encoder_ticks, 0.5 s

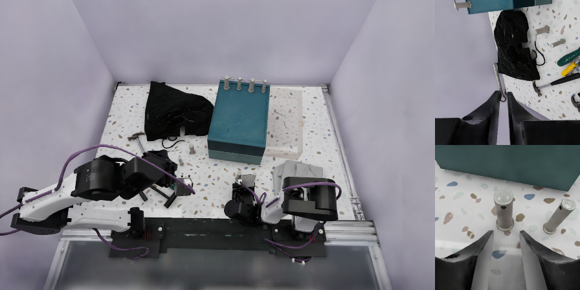R joints 81 94 15 36 70 41, 186 -91 31, 97 10 -23, 11 -99 1, 34. L joints -79 52 77 -71 -36 51, 155 158 329, 69 -44 -58, -56 19 -80, 7. Camera -184 -15 979, 50 2 -87, 2 -100 -1
2975,3123,2222,2460,2843,2513,34,1147,2638,2918,1245,1636,2625,7

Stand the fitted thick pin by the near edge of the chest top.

2911,3181,2218,2622,2789,2413,34,1054,2546,2830,1336,1608,2661,0
